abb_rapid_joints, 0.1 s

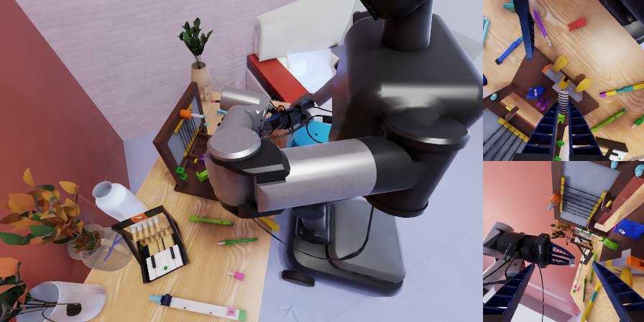R joints 7 -41 38 -84 -4 -57 -5, 293 -100 190, 66 72 21, 39 -9 -92, 102. L joints -89 43 -84 -109 -104 -66 -39, 338 3 178, 11 -16 -98, -63 75 -19, 14. Camera 220 458 796, 13 -55 -83, -97 -22 -1
T_ROB_R: MoveAbsJ [6.5,-40.9,38.2,-84.4,-4.0,-56.9,-4.9], vmax, fine, tool0;
T_ROB_R: g_MoveTo 102.2;
T_ROB_L: MoveAbsJ [-88.6,43.4,-84.5,-109.0,-104.5,-66.1,-38.8], vmax, fine, tool0;
T_ROB_L: g_MoveTo 14.5;

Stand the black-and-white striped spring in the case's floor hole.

T_ROB_R: MoveAbsJ [2.1,-37.3,47.0,-79.3,-12.5,-59.2,-10.5], vmax, fine, tool0;
T_ROB_L: g_MoveTo 0.0;
